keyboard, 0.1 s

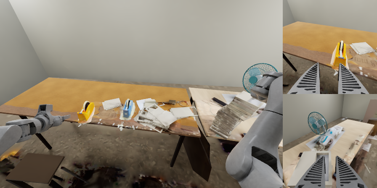R 693 386 495, 71 55 45, 53 1 -85, 34. L -525 593 545, -13 61 78, 99 0 16, 59. Base. Camera 758, 1 59 81, 100 -1 0

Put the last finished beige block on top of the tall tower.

R> a8 r12 s10 i1 l2 z20
